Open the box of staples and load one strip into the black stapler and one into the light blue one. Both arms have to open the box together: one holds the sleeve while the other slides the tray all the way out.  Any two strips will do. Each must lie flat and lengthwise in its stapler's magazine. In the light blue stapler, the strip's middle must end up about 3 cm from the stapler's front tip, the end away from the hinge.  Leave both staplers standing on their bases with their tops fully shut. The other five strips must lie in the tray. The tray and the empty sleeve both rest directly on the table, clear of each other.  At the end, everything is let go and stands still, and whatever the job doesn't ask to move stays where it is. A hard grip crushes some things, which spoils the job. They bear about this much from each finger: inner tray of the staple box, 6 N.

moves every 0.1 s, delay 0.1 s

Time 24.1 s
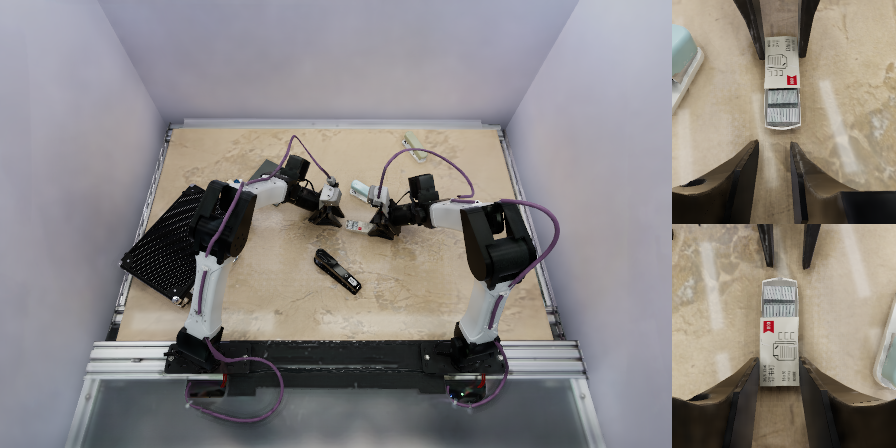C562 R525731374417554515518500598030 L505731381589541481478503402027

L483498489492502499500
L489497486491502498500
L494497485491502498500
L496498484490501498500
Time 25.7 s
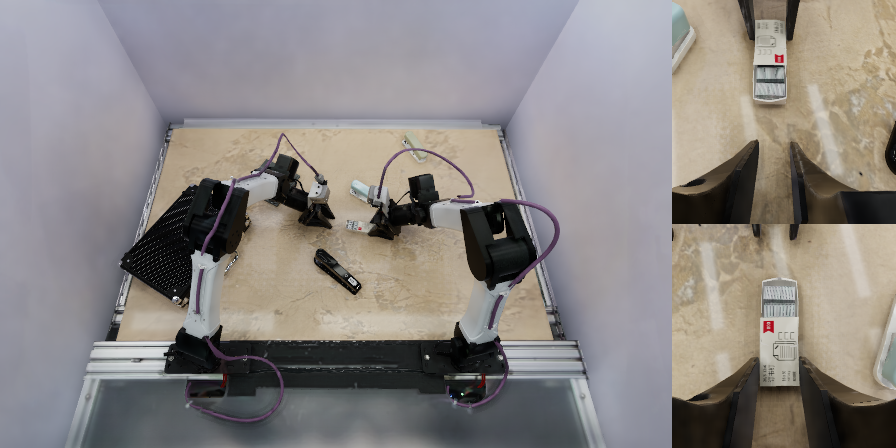C562 R525731374417554515518500598030 L500731379590538478478496403027

L501499503
L501499502
hold
hold
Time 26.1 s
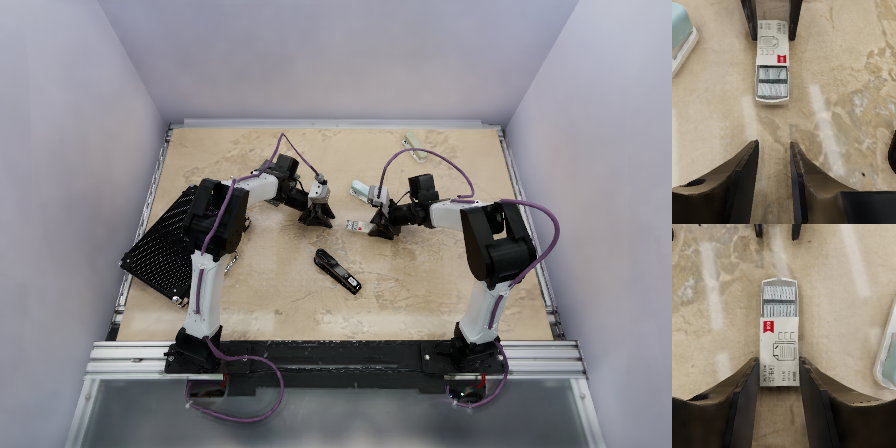C562 R525731374417554515518500598030 L500731379590538478478496403027

hold
hold
L500500500501500501521
L500500500501500501521
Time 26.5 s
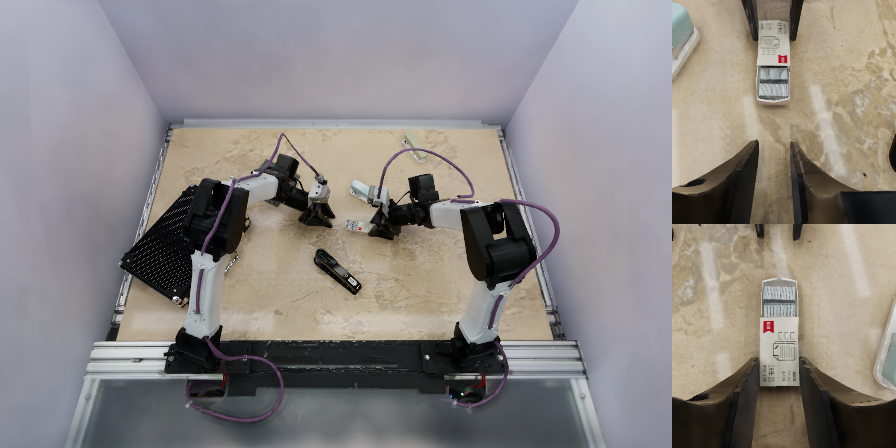C562 R525731374417554515518500598030 L500731379590538478478497403030

L500500500501500501515
hold
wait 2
L507499499
L514500497
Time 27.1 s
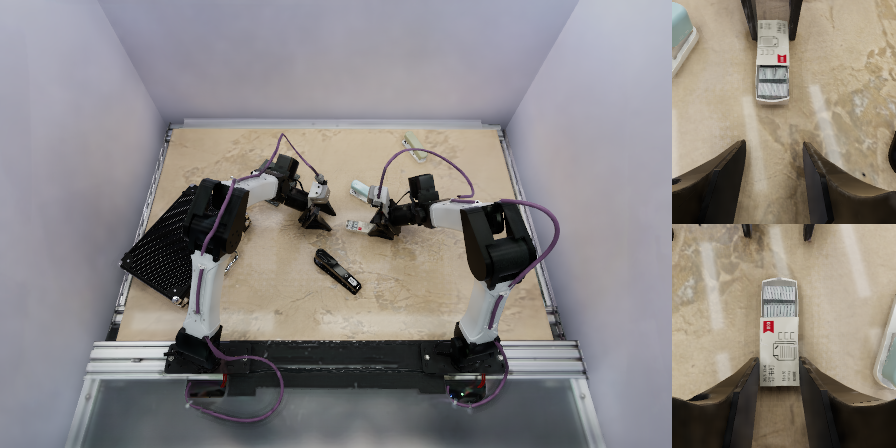C562 R525731374417554515518500598030 L500731379590538478478497403048

L522501496500498501500
L529501494
L527501496500498500500
L522500500
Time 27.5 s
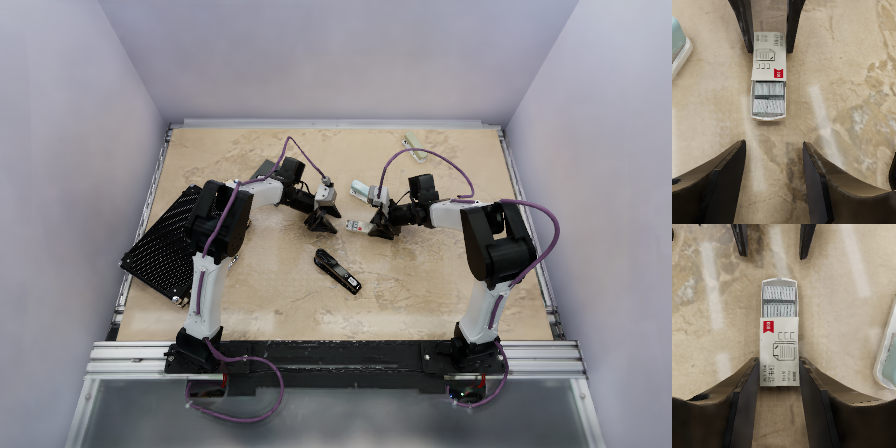C562 R525731374417554515518500598030 L505731377590538478478496402048

L516500503502497500500
L514500504502497500500
L514500502
L516500501
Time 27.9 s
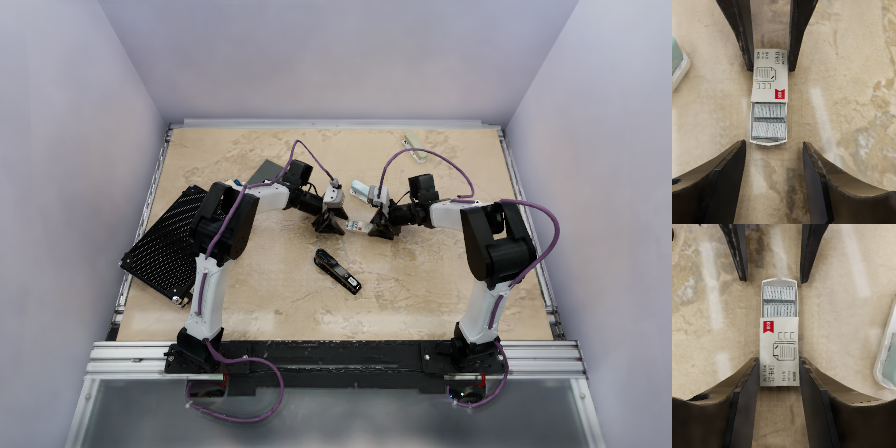C562 R525731374417554515518500598030 L510732376590538480480496402048

L512500501
L507501502
L504502502
L502502502
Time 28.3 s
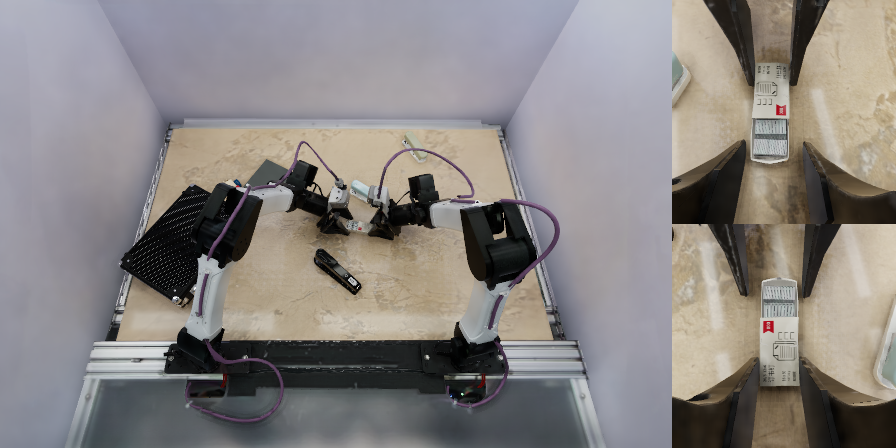C562 R525731374417554515518500598030 L512731376590538480480497402048

L502502502
L502502501
L502502501500500501490
L502502500500500501490
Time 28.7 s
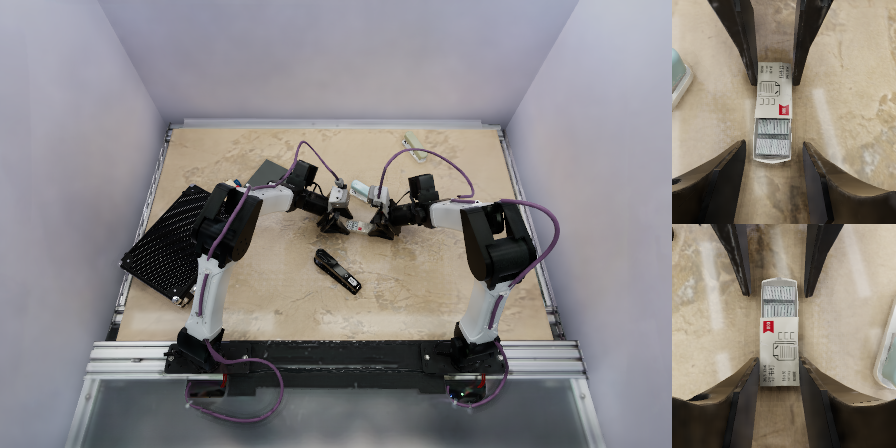C562 R525731374417554515518500598030 L513731377590538481481497402046

L502502500500500501493
hold
hold
hold
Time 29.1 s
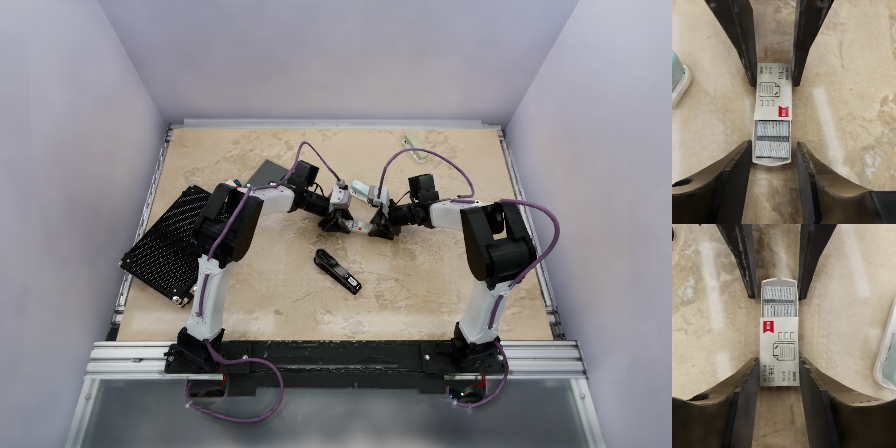C562 R525731374417554515518500598030 L513732376590539481481497402038

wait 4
L500500502500500500495
L500500502500500500495
L500500502500500500495
L499502500
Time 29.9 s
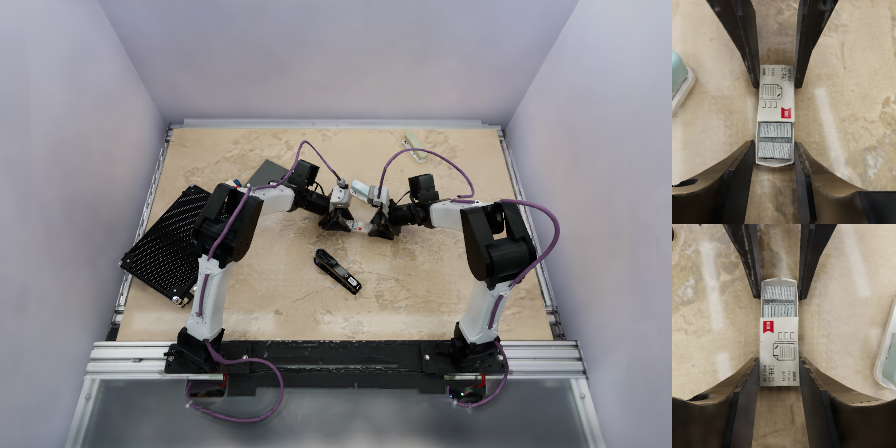C562 R525731374417554515518500598030 L513731377590539482481498402033

L499503500
L499503500
L499502500
L499502500
L499502500
L499502500
L499502500
L499502500
L500502500
L500502500
L500502500
L498502501
L496501502
L495500503
L495499503
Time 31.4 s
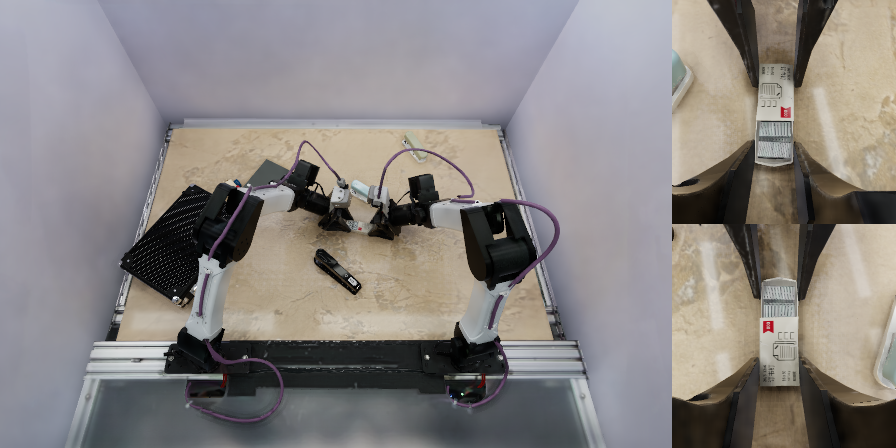C562 R525731374417554515518500598030 L513731377590539481481497402032

L492499504
L489499504
L486499504
L485499504
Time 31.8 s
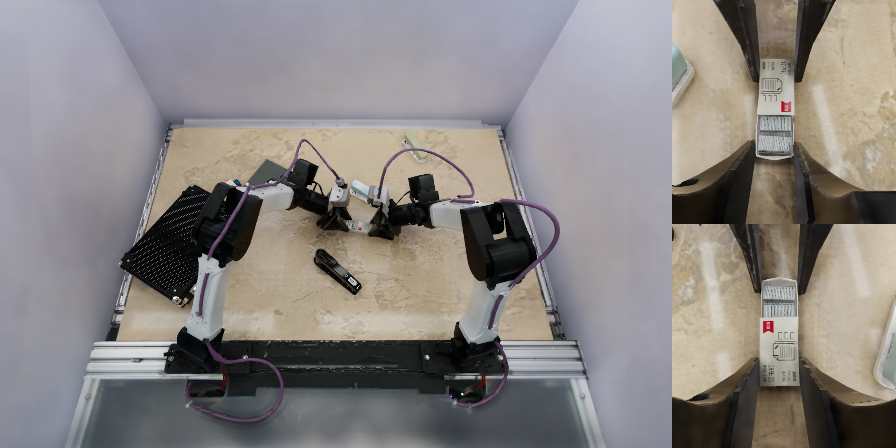C562 R525731374417554515518500598030 L511732377590540481481496402032

L485498504
L485497504
L486495504501502497500
L487495502500502497500
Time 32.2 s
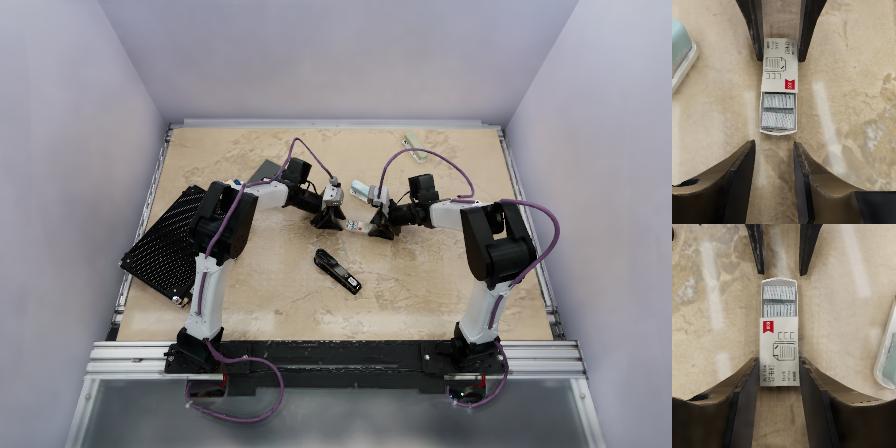C562 R525731374417554515518500598030 L507732379589541482482496402032

L489495499500502497500
L489496497499503497500
L493496495499503497500
L496495495499503497500
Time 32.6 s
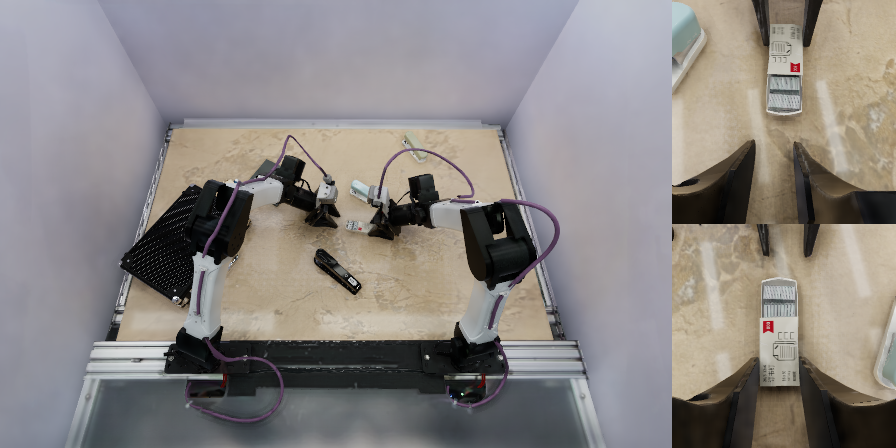C562 R525731374417554515518500598030 L503732380589542483482497402032

L499495496499502497500
L500495496499502496500
L501495497499502496500
L501495497499502496500
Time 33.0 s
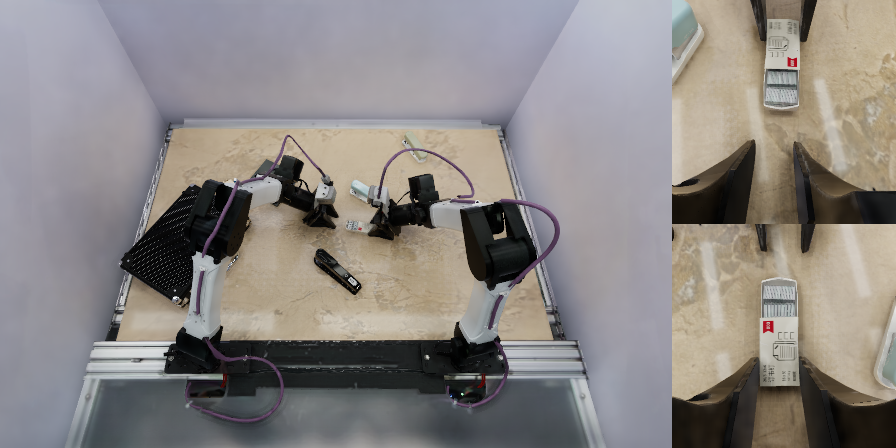C562 R525731374417554515518500598030 L502732380589542482482497402032

L500496497499501497500
L500497498
L500498499
hold
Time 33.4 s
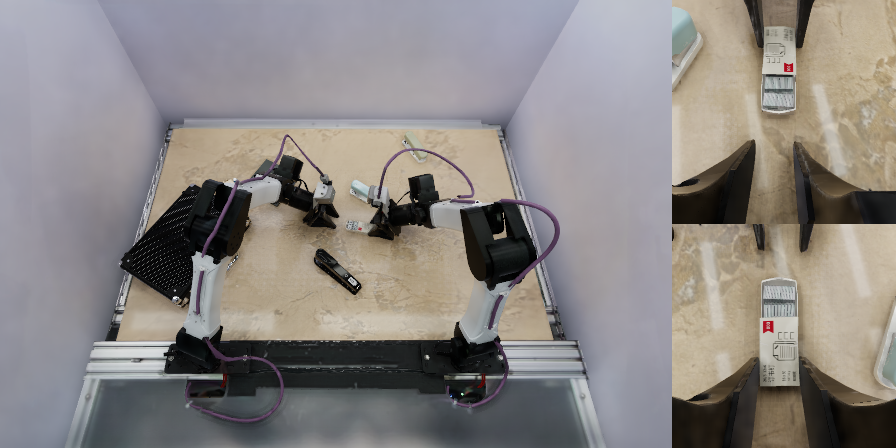C562 R525731374417554515518500598030 L503731380590539481480497402032

hold
hold
hold
L499500499500500500512
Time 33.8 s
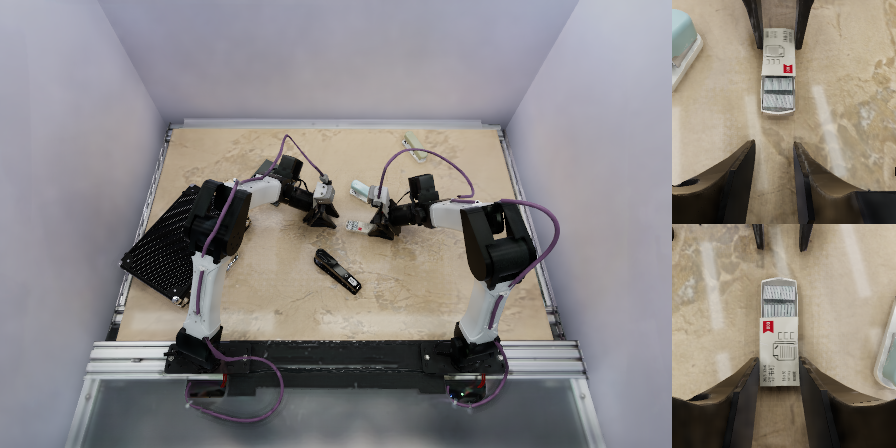C562 R525731374417554515518500598030 L503731380590539481480497402032

L499500500500500500512
L500500500500500500509
L499500499
L500500499
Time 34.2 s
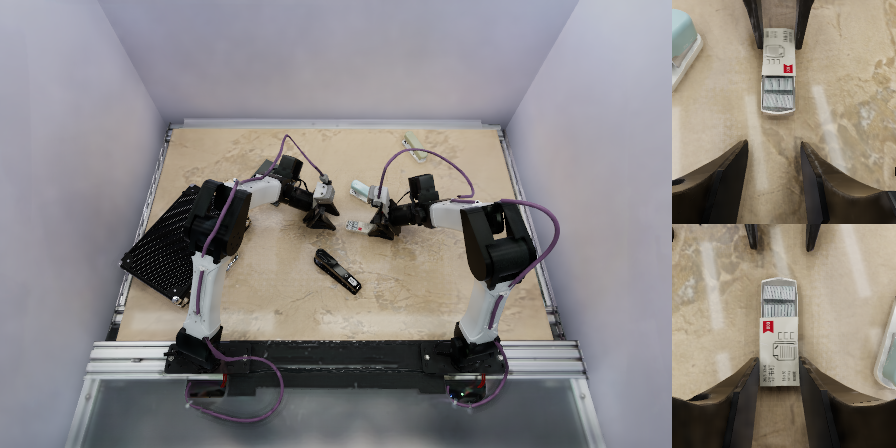C562 R525731374417554515518500598030 L503731380590539481480497402044

L500500499
L508501497
L517501494
L522501492
L524501492
L524499494
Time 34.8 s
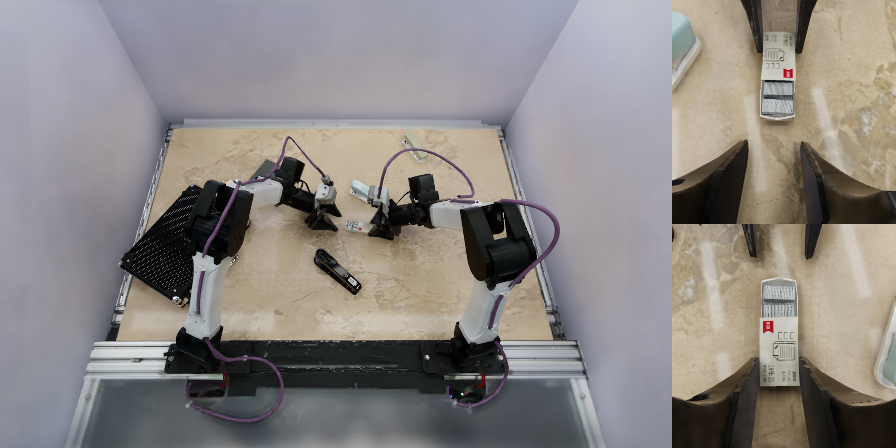C562 R525731374417554515518500598030 L505731379591538481480496402044

L521500497
L517500500502498502500
L516502500501498502500
L512504500501498503500
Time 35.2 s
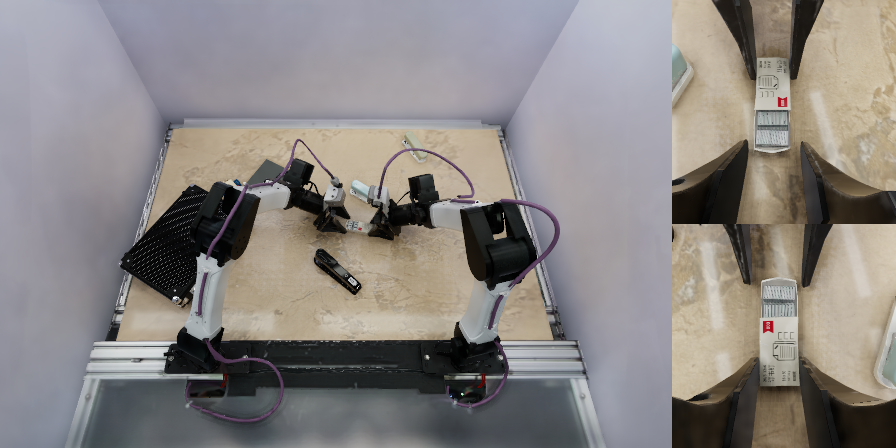C562 R525731373417554515518500598030 L511730377591536479479497402044

L508504501501498503500
L504505502501498503493
L503505503501497503493
L503506503502498503495
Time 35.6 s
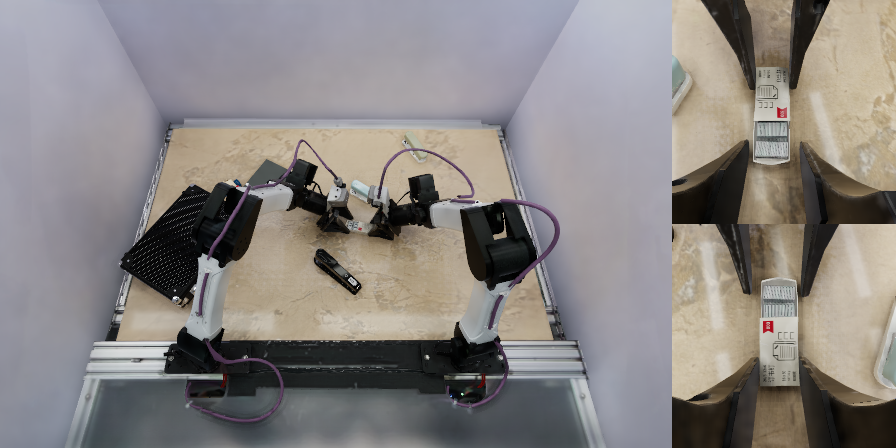C562 R525731373417554515518500598030 L513730376591536479479497402040

L503506502502498503500
L502505501501498503500
L502505500
L501503499
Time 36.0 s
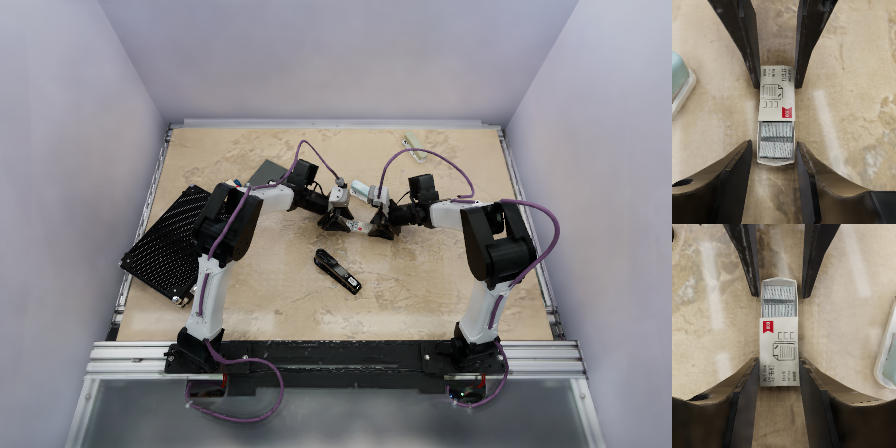C562 R525731373417554515518500598030 L513731377591538481480497402037

hold
hold
hold
hold
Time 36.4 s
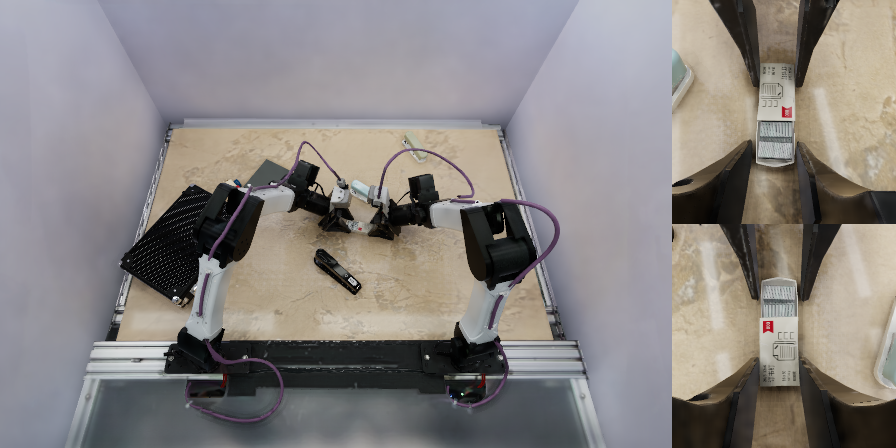C562 R525731373417554515518500598030 L513732377590539482481497402037

hold
L500499500500501500495
L500499500500501500495
hold
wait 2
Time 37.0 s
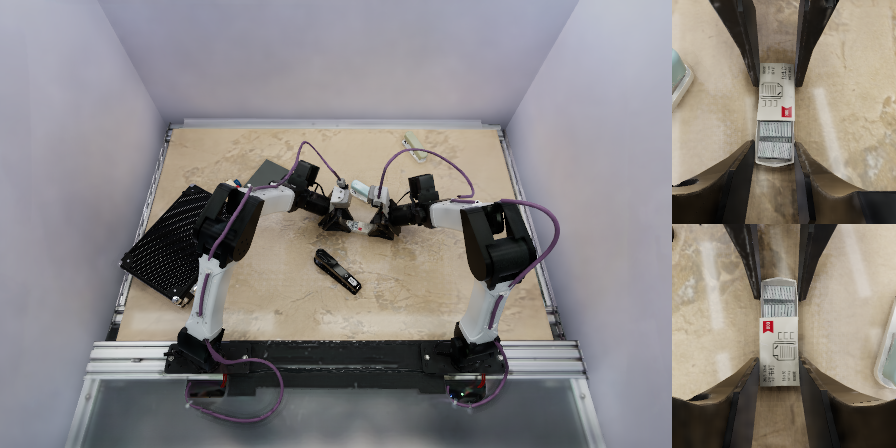C562 R525731373417554515518501598030 L513732377590539482481497402033

hold
L501499501
L501498502
L501498502
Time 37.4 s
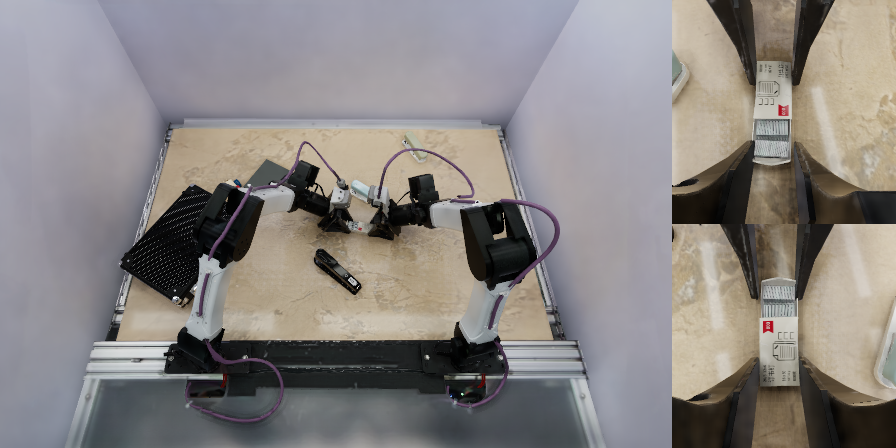C562 R525731373417554515518501598030 L513732376590540481481496402033

L501498502
hold
hold
hold
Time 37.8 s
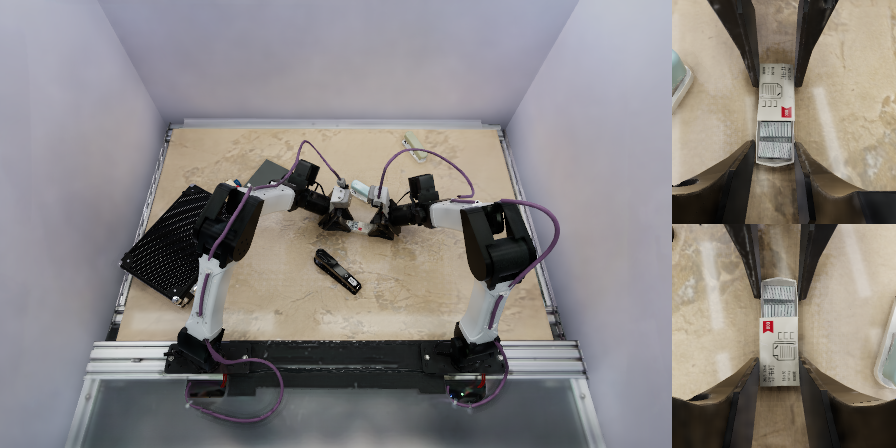C562 R525731373417554515518501598030 L513731377590539481481497402033

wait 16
L500500500500500500507
L500500500500500500507
L500500500500500500505
hold
hold
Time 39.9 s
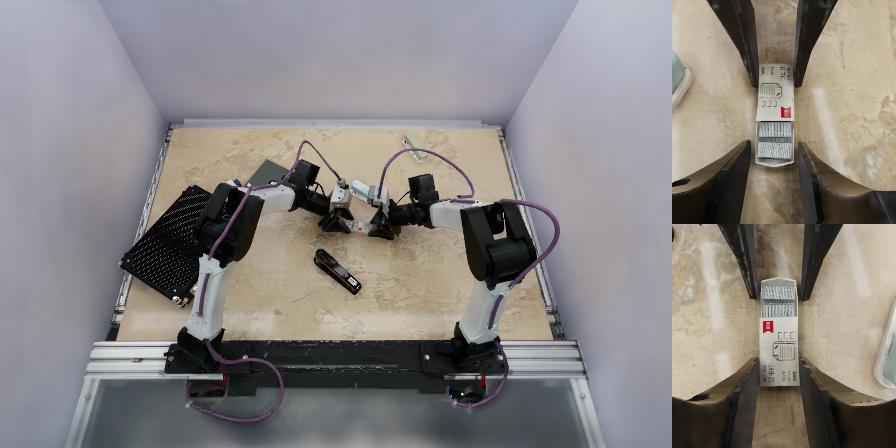C562 R525731373417554515518501598030 L513731377590539481481497402040

hold
L500500500500500500495
L500500500500500500495
hold
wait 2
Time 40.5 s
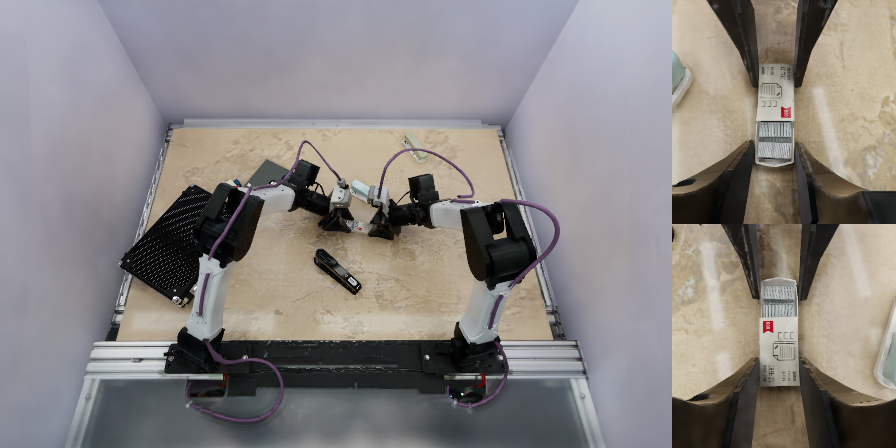C562 R525731373417554515518501598030 L513731377590539481481497402035

hold
L500500500500500500494
L500500500500499500494
L500500500500500500495
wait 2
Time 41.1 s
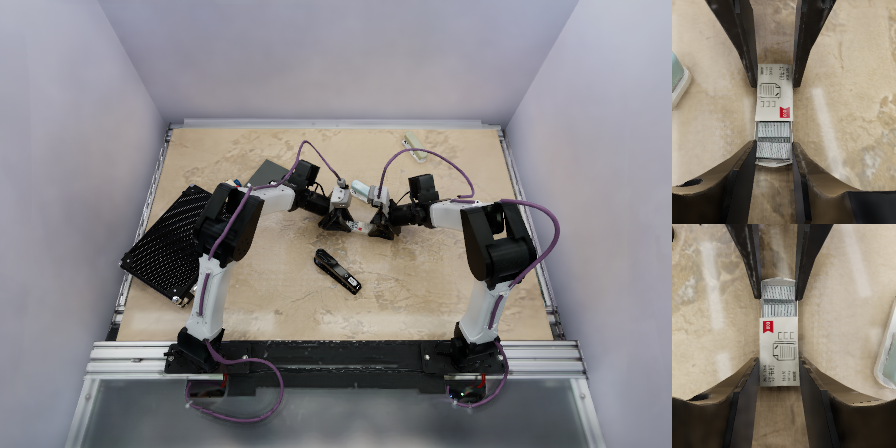C562 R525731373417554515518501598030 L513731376590539480480496402029

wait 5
L500500501501499500505
L500500501501499500505
hold
hold
hold
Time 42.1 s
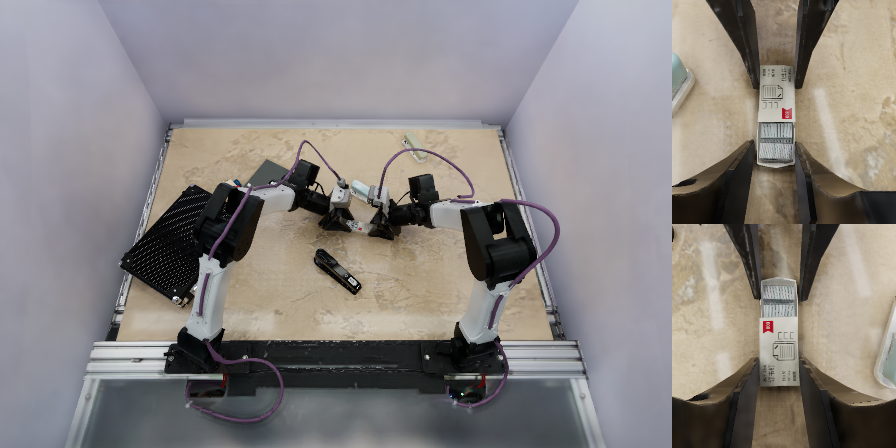C562 R525731373417554515518501598030 L514731377590539481480498402034

hold
L499501499500500501493
L499501500500500501493
L499501500500500501494
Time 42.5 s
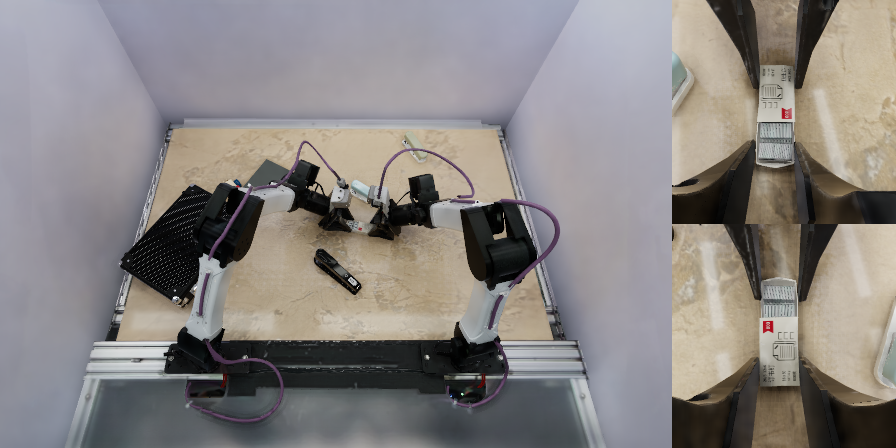C562 R525731374417554515518501598030 L514731377590538481480497402030

hold
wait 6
L499501500500500501505
L499500500500499501505
L500500500
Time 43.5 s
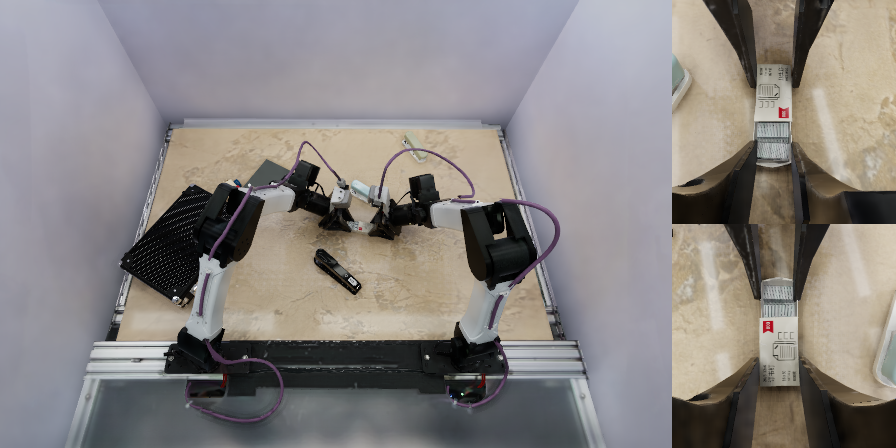C562 R525731374417554515518500598030 L513732377590539481481497402030

L501498499
L501497499
L500497499
L501497499499501498493
L501498498499501499493
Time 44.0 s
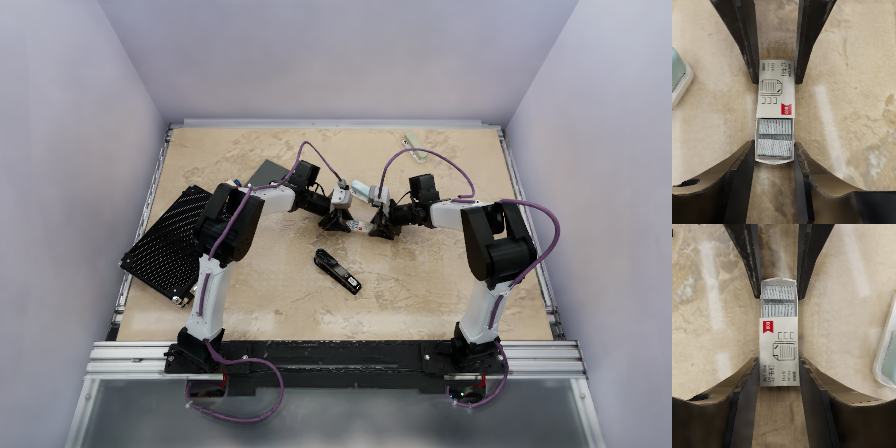C562 R525731374417554515518500598030 L513732377590540482481498402031

L501497499499501499495
L502497500
L501498500
L501497500
L501497500
L501498500
L501498500
L501498500
L501498500
L501498500
L501498500
L501498500
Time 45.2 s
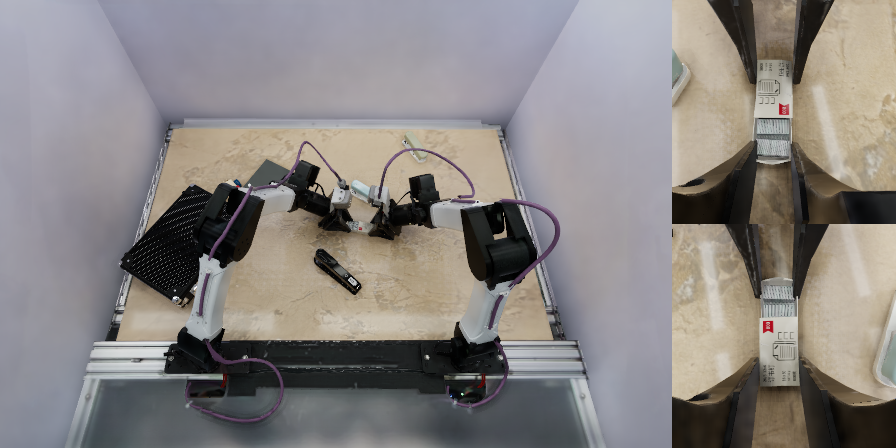C562 R525731374417554515518500598030 L513732377590540481481497402028

L501498500
L501498500
L501498500
hold
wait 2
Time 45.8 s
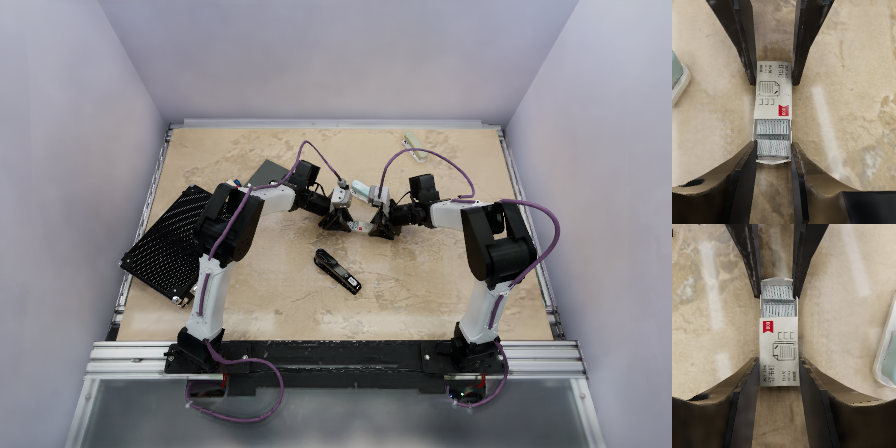C562 R525731374417554515518500598030 L513732376590540481481496402028

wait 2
L499500501
L497500501
L495500502
L494500501
L493500501
L491500502
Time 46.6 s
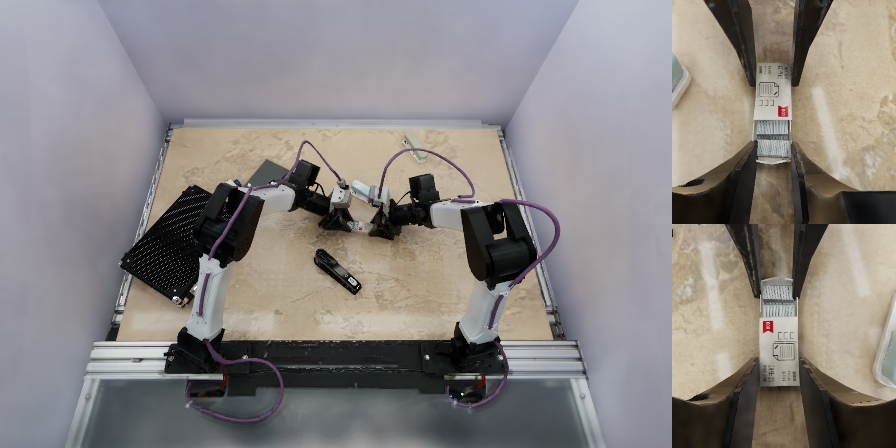C562 R525731374417554515518501598030 L513731376590539480480497402028

L492501502
L493502501
L494502502
L494501502
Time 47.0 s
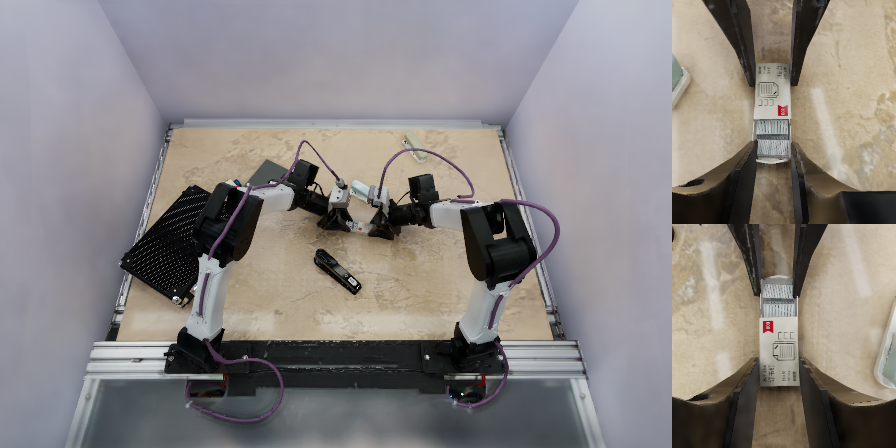C562 R525731373417554515518501598030 L513731376590538479479497402028

L494502502
L494502502
L494502502
L494502502
L495502502
L496502502
